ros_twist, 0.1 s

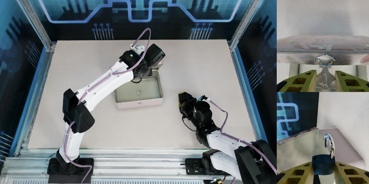R 299 -190 125, 89 34 -31, -27 -14 -95, 23. L 379 9 236, 61 10 -79, 14 -99 -2, 23. Camera -165 -5 967, 50 1 -86, 1 -100 -1

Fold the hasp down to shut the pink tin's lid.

right_twist: {linear: {x: 0.000, y: 0.000, z: 0.000}, angular: {x: 0.00, y: 0.00, z: 0.00}}
right_gripper: {position: 0.000}
left_twist: {linear: {x: -0.126, y: -0.022, z: -0.102}, angular: {x: 0.00, y: -0.38, z: -0.01}}
left_gripper: {position: 0.000}
